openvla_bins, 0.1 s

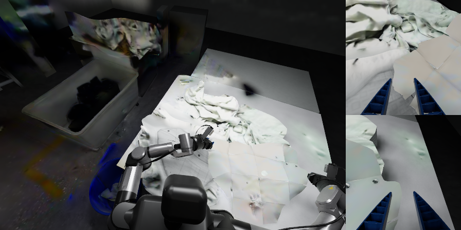R 842 354 859, 49 -6 87, 86 21 -46, 40. L 261 181 1026, 68 1 73, 63 49 -60, 40. Camera 1099, 3 -63 -77

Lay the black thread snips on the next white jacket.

123 127 120 130 126 130 101 111 128 120 129 126 130 112
